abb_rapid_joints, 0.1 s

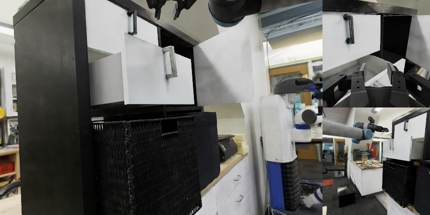R joints -165 -78 78 -160 -151 19, 628 90 635, 67 -72 -17, -73 -68 -1, 37. Camera 376 524 370, 56 -83 4, -83 -56 -7
MoveAbsJ [-164.5,-77.8,78.2,-159.6,-150.8,18.7], vmax, fine, tool0;
g_MoveTo 36.8;

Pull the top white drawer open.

MoveAbsJ [-167.3,-65.8,55.0,-150.0,-147.9,16.8], vmax, fine, tool0;
